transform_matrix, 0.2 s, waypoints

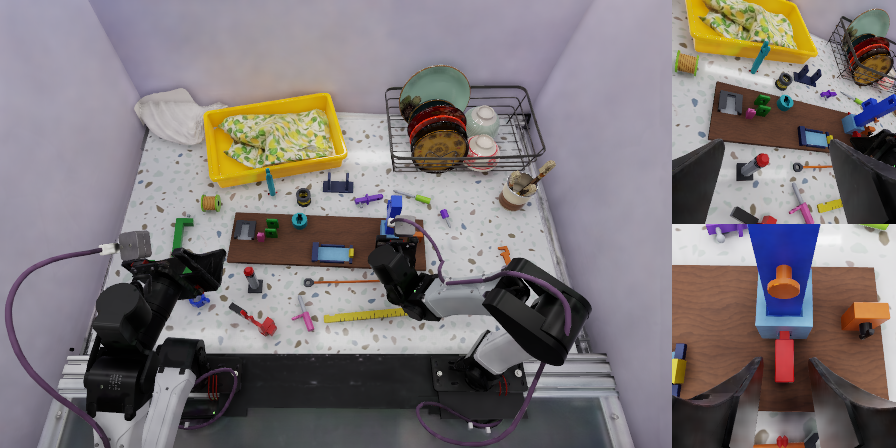R 285 -131 42, 90 -3 -44, -3 -100 0, 36. L 169 255 257, 96 -19 -19, -8 -88 47, 85. Camera -159 8 966, 49 -1 -87, 0 -100 1
right matrix: 0.444 -0.030 0.895 0.285 -0.010 -1.000 -0.029 -0.131 0.896 0.003 -0.444 0.042; gripper: 0.036
left matrix: 0.259 -0.084 0.962 0.169 0.435 -0.879 -0.194 0.255 0.862 0.469 -0.191 0.257; gripper: 0.085

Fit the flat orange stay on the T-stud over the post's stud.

right matrix: 0.450 -0.047 0.892 0.277 -0.010 -0.999 -0.047 -0.135 0.893 0.012 -0.450 0.042; gripper: 0.037
left matrix: 0.258 -0.085 0.963 0.169 0.434 -0.880 -0.194 0.255 0.863 0.468 -0.190 0.257
